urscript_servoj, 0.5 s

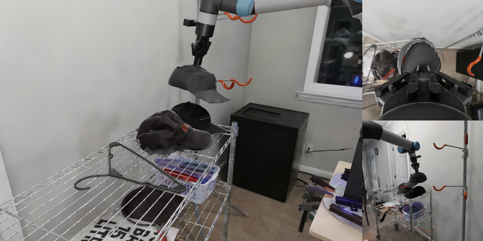R joints -162 -62 68 -109 -96 10, 675 331 289, 24 -2 -97, 12 -99 5, 19. Camera 38 1210 406, 60 -72 -34, -77 -64 0
servoj([-2.8328, -1.0792, 1.1844, -1.9035, -1.6670, 0.1718])
rq_move(198)

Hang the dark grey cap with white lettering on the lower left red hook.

servoj([-2.7843, -1.3730, 1.7621, -2.5733, -1.8244, 0.1302])
rq_move(255)
